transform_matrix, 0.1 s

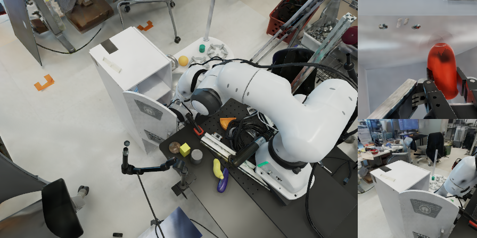R 640 196 51, 77 40 -50, -39 91 13, 33. Camera -15 457 1281, 37 -27 -89, -58 -82 0
matrix: -0.511 -0.386 0.768 0.640 -0.094 0.913 0.396 0.196 -0.854 0.130 -0.503 0.051; gripper: 0.033

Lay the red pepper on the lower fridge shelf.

matrix: -0.510 -0.386 0.769 0.642 -0.101 0.915 0.392 0.195 -0.854 0.122 -0.505 0.051; gripper: 0.000
